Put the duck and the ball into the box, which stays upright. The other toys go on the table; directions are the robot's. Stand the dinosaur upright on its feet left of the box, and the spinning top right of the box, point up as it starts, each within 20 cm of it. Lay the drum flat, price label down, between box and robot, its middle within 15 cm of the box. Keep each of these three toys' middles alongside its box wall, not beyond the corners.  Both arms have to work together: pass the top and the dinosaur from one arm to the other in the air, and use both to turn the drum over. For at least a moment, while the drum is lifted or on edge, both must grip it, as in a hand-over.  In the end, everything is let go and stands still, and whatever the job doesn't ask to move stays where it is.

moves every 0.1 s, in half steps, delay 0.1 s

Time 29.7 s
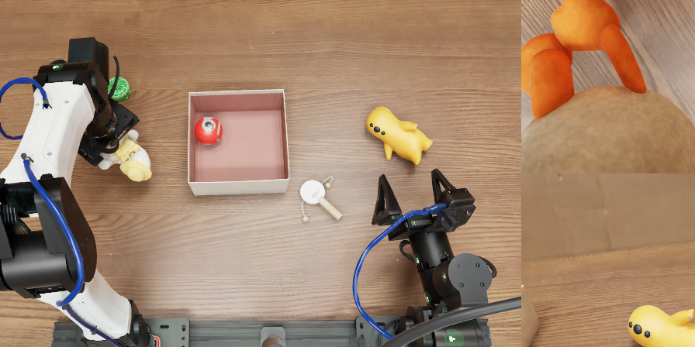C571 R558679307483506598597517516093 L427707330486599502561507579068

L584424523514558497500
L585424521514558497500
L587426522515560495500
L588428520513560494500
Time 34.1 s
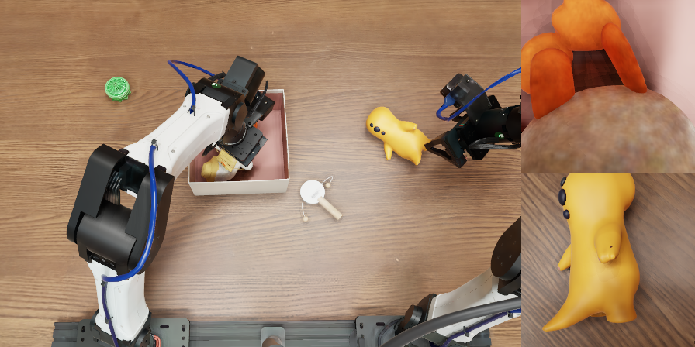C571 R582698333458587526567511574086 L487720335507599513580502440068

L506498501
L505496503
L502498504
L500498504
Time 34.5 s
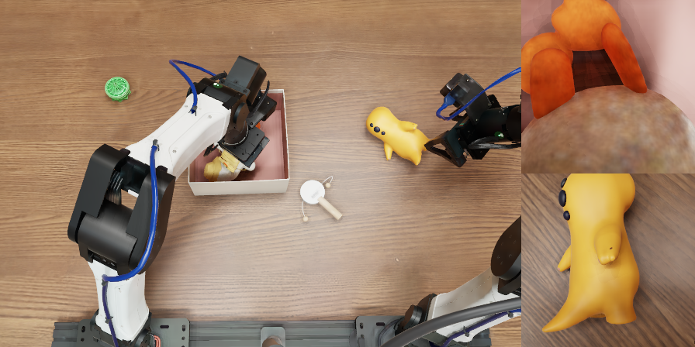C571 R582698333457587526567511574086 L489720335508599512580500440068

L498498503
L498498503
L498498503
L498498503
L496498502
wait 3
R493516503 L497498501502500501516
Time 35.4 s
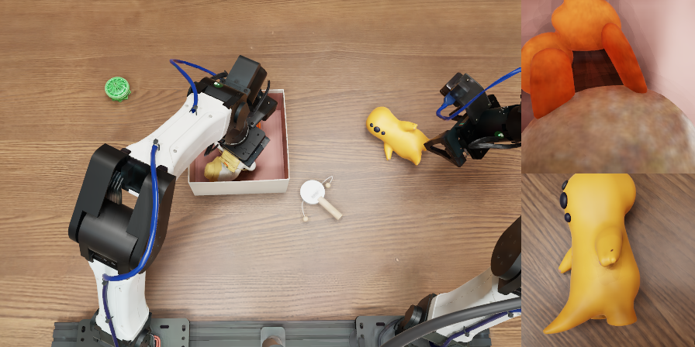C571 R581698334457586526567511574086 L489720335508599512580500440068

R487532506 L497498501502500501516
R474556508 L497486501502500501510
R464582502495504501500 L496474500
R461590495491506504500 L498464503
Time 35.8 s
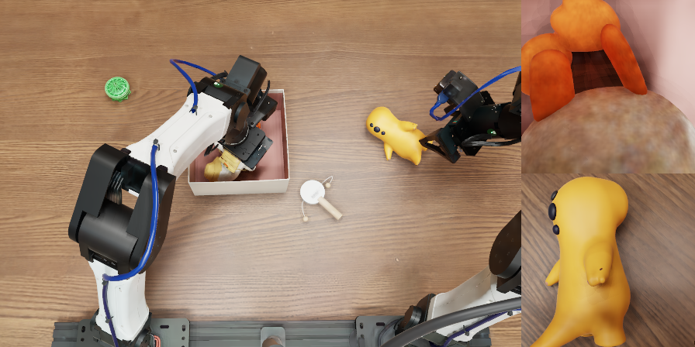C571 R579701337458586529565506576086 L488720334508599511580500440083

R465586493488508504500 L499436506
R469578493489508503500 L499410506508498495500
R474568493489508503500 L501400510510498492500
R477562491489508503500 L504396509508488479500
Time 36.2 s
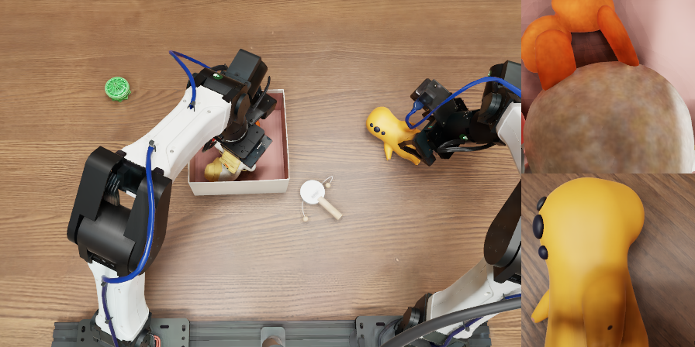C571 R573714340457585529565507576086 L488712333506599508580500439083

R482558491490508501500 L507400504503478467500
R487550487491508499500 L509406493497472458500
R490542485491508499500 L508404491493466454500
R497530482491506499500 L512402488492466451500
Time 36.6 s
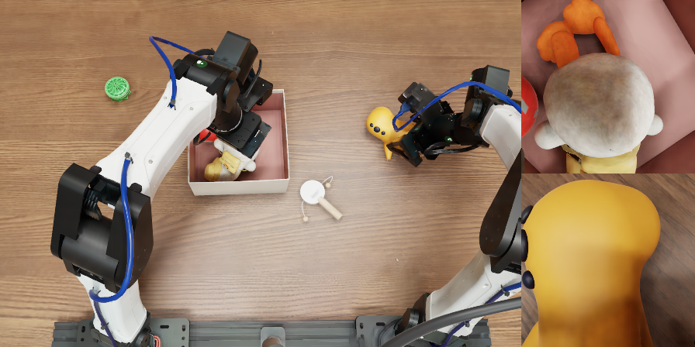C571 R570719341456585529565508576086 L488702332517598508583490446083

R500524481491506499500 L514402485492466448500
R501522482491506499500 L516402482492466448500
R501522482491506499500 L515402479489466449500
R501522482492506498494 L515406472486466450500
